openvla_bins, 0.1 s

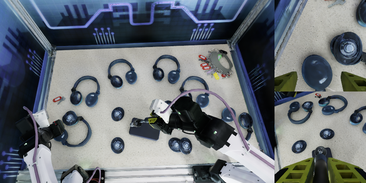R 58 103 682, -74 0 67, 39 -82 43, 16. L -398 172 819, -20 -5 98, 90 -41 16, 58. Camera 917, -1 -40 -92

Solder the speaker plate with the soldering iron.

127 128 130 128 128 128 0 128 128 128 128 128 128 162
